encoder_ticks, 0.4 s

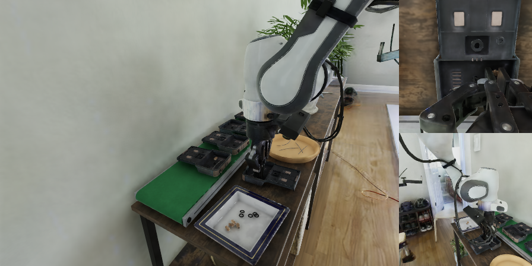R joints 0 27 -3 -124 4 152 -7, 555 -30 24, -1 1 -100, 1 100 1, 12. Camera 380 463 390, 55 -73 -42, -82 -57 -7
2050,2358,2009,634,2091,3776,1970,12

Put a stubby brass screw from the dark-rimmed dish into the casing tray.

2054,2360,2005,635,2077,3778,1977,0
